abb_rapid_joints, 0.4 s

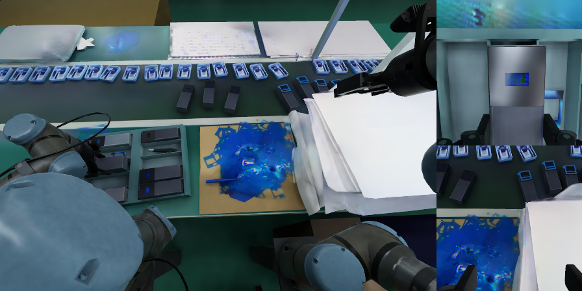R joints -72 -54 -111 -77 83 14, 378 -343 427, 50 1 -87, 3 -100 1, 88. L joints -44 -80 -138 -47 85 -51, 361 437 84, 13 2 -99, 99 11 13, 55. Camera 72 -1 750, 47 -3 -88, -4 -100 1
T_ROB_R: MoveAbsJ [-71.8,-54.1,-110.9,-77.4,82.8,14.2], vmax, fine, tool0;
T_ROB_R: g_MoveTo 87.6;
T_ROB_L: MoveAbsJ [-44.3,-80.5,-138.3,-47.0,84.8,-50.8], vmax, fine, tool0;
T_ROB_L: g_MoveTo 55.1;

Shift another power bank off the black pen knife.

T_ROB_L: MoveAbsJ [-44.2,-81.1,-138.8,-46.1,84.8,-50.8], vmax, fine, tool0;
T_ROB_L: g_MoveTo 44.2;
